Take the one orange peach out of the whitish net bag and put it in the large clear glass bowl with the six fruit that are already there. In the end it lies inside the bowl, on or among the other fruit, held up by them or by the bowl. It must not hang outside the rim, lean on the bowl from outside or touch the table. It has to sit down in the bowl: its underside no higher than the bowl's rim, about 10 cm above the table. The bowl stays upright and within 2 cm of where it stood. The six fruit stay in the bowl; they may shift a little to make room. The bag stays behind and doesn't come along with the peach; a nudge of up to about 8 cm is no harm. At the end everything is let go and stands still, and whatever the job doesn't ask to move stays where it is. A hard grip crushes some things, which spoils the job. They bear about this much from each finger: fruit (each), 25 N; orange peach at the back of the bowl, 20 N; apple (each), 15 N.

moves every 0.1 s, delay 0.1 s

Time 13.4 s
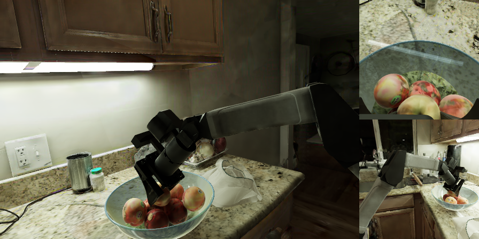C510 R479577379443571541557499582055

hold
hold
R500499499499499500519
R500498500499499500519
R500498500499499500512
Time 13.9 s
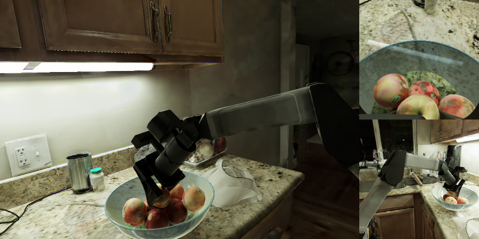C510 R479577380443571541557499582069

R500497499
R505484497
R510471494
R521459487
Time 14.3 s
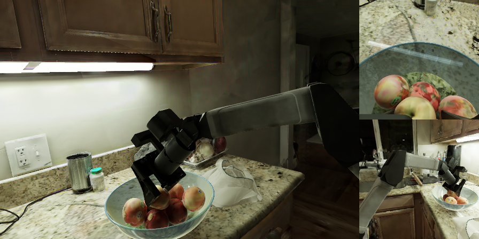C510 R478576380443571541557499582074

R531449480
R536446476
R538450474
R534467476
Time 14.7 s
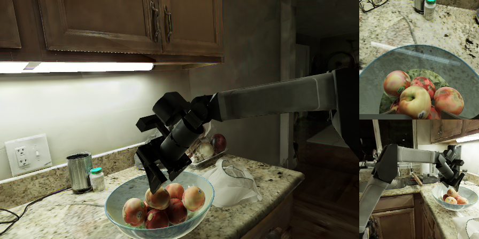C510 R484563376442570541557499582074

R530484479498500497500
R522498485497500496500
R517503490497500495500
R513501493498500496500
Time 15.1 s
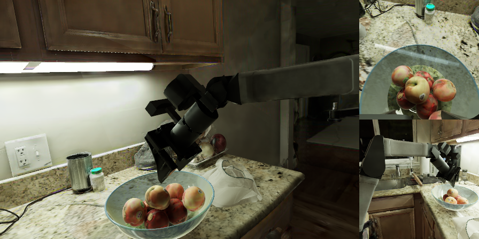C510 R490556371441569541557500582074

R511498494499500497500
R510497494
R510497494
R509497495
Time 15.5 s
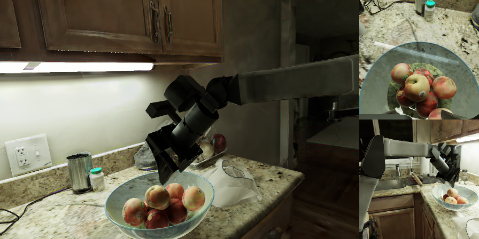C510 R491557371442570541557499582074

R507496497
R504496499
hold
hold
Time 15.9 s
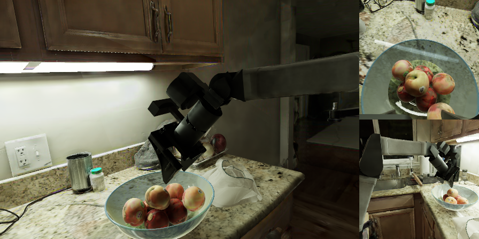C510 R493556369442571540557499582074

R500502501
R499502501
R499502501
hold
